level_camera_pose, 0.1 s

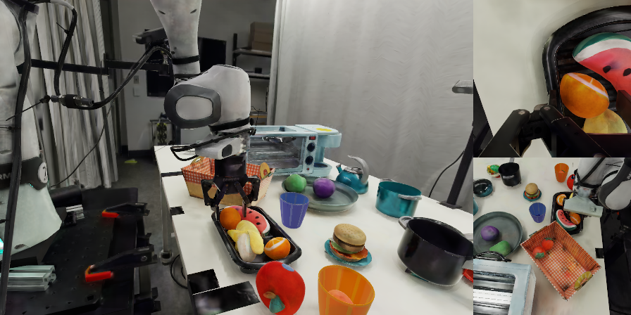R 0 298 538, 4 100 4, 98 -5 20, 65. Camera 349, 1 27 96, 100 -5 0
R500574384504600504598495520065

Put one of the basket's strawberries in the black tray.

R500574385504600504598495520064
